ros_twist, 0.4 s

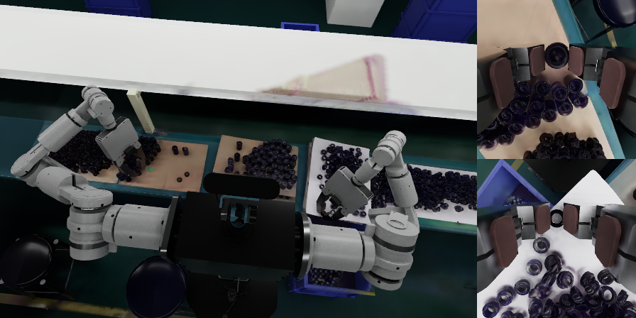R 249 -372 90, -13 16 -98, 76 64 0, 23. L 363 513 86, -19 -15 -97, -89 44 11, 32. Camera -184 -2 1309, 48 3 -88, 10 -99 2

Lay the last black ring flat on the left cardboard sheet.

right_twist: {linear: {x: 0.002, y: 0.002, z: -0.010}, angular: {x: 0.00, y: 0.00, z: 0.00}}
right_gripper: {position: 0.021}
left_twist: {linear: {x: 0.094, y: -0.206, z: 0.039}, angular: {x: -0.01, y: 0.01, z: 0.31}}
left_gripper: {position: 0.031}
